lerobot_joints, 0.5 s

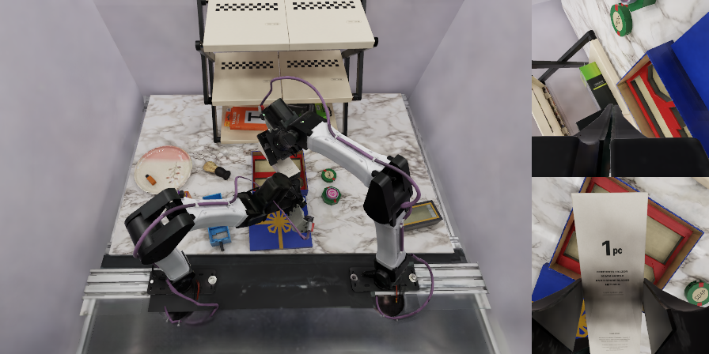R joints 43 115 107 -52 7 10, 358 7 146, 44 25 -86, 51 -86 1, 55. L joints -58 92 45 17 -1 91, 275 -52 113, 48 -71 -51, -25 45 -86, 0. Camera -179 54 929, 51 -1 -86, -1 -100 0
{"right_j1.pos": 42.8, "right_j2.pos": 115.4, "right_j3.pos": 107.1, "right_j4.pos": -51.9, "right_j5.pos": 6.9, "right_j6.pos": 10.1, "right_grip.pos": 66, "left_j1.pos": -57.7, "left_j2.pos": 91.6, "left_j3.pos": 44.7, "left_j4.pos": 16.6, "left_j5.pos": -1.0, "left_j6.pos": 91.2, "left_grip.pos": 0}

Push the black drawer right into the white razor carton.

{"right_j1.pos": 42.7, "right_j2.pos": 115.7, "right_j3.pos": 107.9, "right_j4.pos": -52.4, "right_j5.pos": 6.6, "right_j6.pos": 10.0, "right_grip.pos": 50, "left_j1.pos": -54.4, "left_j2.pos": 90.1, "left_j3.pos": 45.0, "left_j4.pos": 15.7, "left_j5.pos": 0.4, "left_j6.pos": 92.1, "left_grip.pos": 0}
